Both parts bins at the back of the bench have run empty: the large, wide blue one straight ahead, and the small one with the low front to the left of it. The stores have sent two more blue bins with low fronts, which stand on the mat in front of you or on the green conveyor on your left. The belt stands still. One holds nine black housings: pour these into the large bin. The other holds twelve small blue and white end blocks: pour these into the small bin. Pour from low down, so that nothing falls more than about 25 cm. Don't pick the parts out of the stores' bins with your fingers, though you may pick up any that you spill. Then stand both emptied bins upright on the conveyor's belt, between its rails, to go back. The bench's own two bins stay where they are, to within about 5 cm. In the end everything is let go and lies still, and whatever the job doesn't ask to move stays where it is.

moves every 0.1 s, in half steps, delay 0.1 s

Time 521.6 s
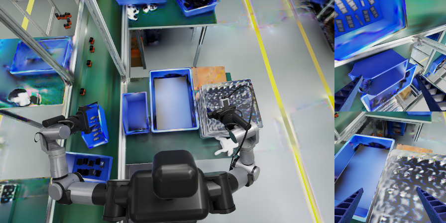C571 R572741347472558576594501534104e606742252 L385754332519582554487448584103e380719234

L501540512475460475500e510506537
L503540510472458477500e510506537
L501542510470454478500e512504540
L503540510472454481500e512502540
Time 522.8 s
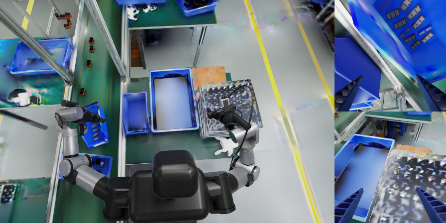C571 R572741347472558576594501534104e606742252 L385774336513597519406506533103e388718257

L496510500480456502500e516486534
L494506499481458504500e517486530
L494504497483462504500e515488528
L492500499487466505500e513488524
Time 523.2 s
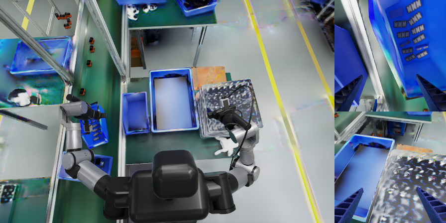C571 R572741347472558576594501534104e606742252 L384776336508599509400508501103e391715264

L492498499489468507500e514488522
L492498497489472507500e512488519
L494498497491476505500e510490515
L494496497493480505500e509492511
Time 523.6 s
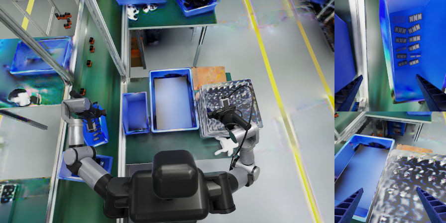C571 R572741347472558576594501534104e606742252 L382775336503600502402503479103e393713268

L496498498496486504500e505496509
L498498500498492502500e504498504
Le502500502
hold
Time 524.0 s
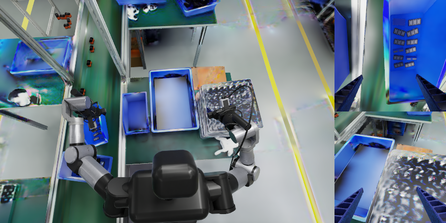C571 R572741347472558576594501534104e606742252 L381775336501600500404501471103e394712269

hold
hold
hold
L500510500500500500460
L502518500500500500460
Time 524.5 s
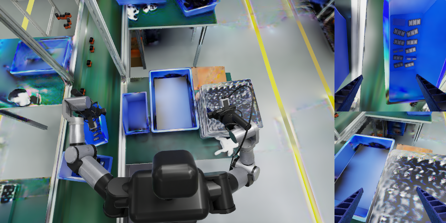C571 R572741347472558576594501534104e606742252 L381775336501600500405501470097e395712269

L502526498500500500460
L502528498500500500470
L504530498500500502482
L504530498500500502493e495500493
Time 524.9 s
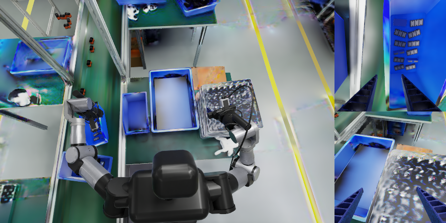C571 R572741347472558576594501534104e606742252 L382780335501600500405501470045e395714269

L504530498e494498495
L494526497
L500528500
L500532498
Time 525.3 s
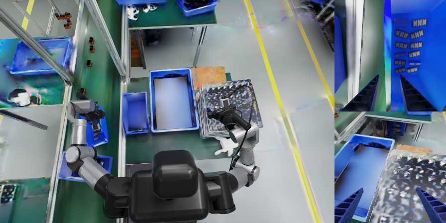C571 R572741347472558576594501534104e606742252 L382785336500600500405500470041e394715268

L498532498
L498530498
L498520498
L498514498500500500485
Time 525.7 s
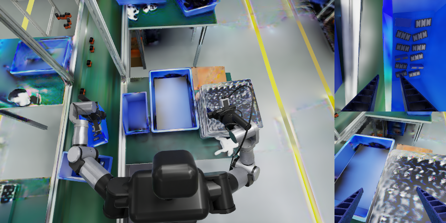C571 R572741347472558576594501534104e606742252 L382791335500600500405500470041e395717268

L498514498500500500485
L500510498500502500465
L500504500500502500473
L500502500500500500486
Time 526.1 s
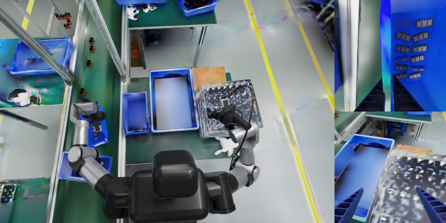C571 R572741347472558576594501534104e606742252 L382792335500600500405500470011e395718268

L502502500500500500493
L502502500500500500493
L502502500500500500493
L502496500
L502492500
L502482500
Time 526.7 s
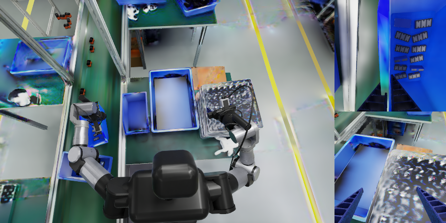C571 R572741347472558576594501534104e606742252 L382792335500600500405500470008e395718268

L500472502
L494464503502502500493
L493464505504504500493
L494464503504508500493
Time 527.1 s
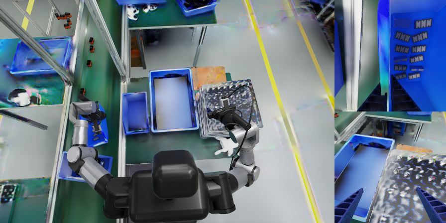C571 R572741347472558576594501534104e606742252 L383789335501600499404501471008e395716268

L494464503504510498493e487474494
L492466503504510498493e485472492
L490468503506512501493
L494478503504508500493
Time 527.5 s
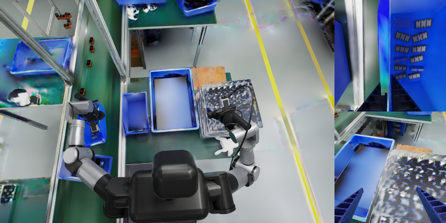C571 R572741347472558576594501534104e606742252 L383784334503600501402503479008e393713267

L496488504
L496492504
L496492504
L496492504
L494494501
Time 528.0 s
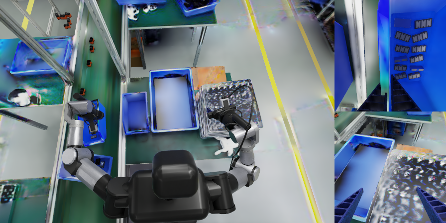C571 R572741347472558576594501534104e606742252 L383782335503600502402503481008e392712266

L494496501
L496496502
L498496500
hold
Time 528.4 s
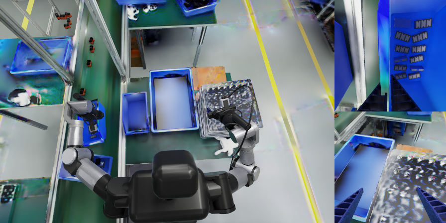C571 R572741347472558576594501534104e606742252 L382782335502600502402503481008e392712266

hold
hold
hold
L501484506504504498493e498494500
L499440524512516497493e491478493
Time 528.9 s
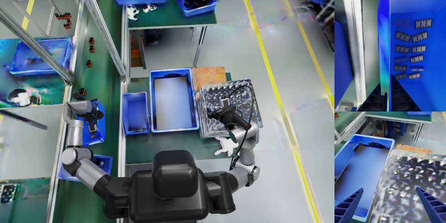C571 R572741347472558576594501534104e606742252 L382781335503600502402503481008e391711265

L497380542527530497493e483456488
L500324552541540497493e476440477
L505294545546548501493e475434469
L509286531547550507493e480434467
